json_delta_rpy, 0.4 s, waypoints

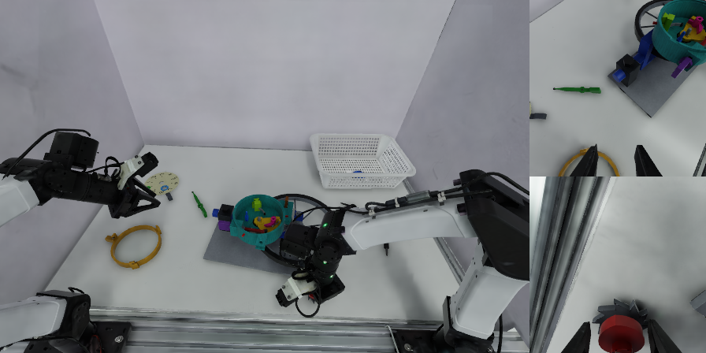R 118 -128 27, -1 -1 -100, 90 44 -1, 48. L 247 282 211, 44 -60 -67, -81 -59 -1, 25. Camera -174 11 666, 75 0 -66, 2 -100 2

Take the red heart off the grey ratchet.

{"right": {"rotation": {"roll": -0.2, "pitch": 0.3, "yaw": -0.1}, "grip": 0.00}, "left": {"position": {"x": 0.0, "y": 0.1, "z": 0.1}, "rotation": {"roll": 0.2, "pitch": -0.1, "yaw": 0.0}, "grip": 0.25}}
